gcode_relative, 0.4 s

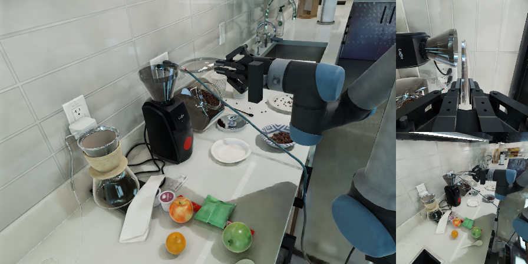R 501 -106 372, 98 -21 -5, 4 -2 100, 11. Camera 223 529 619, 42 -72 -55, -88 -46 -7

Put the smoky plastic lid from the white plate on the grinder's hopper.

G91 G1 X55.7 Y-7.0 Z18.0 A-0.3 B-0.9 C3.2 S0.3
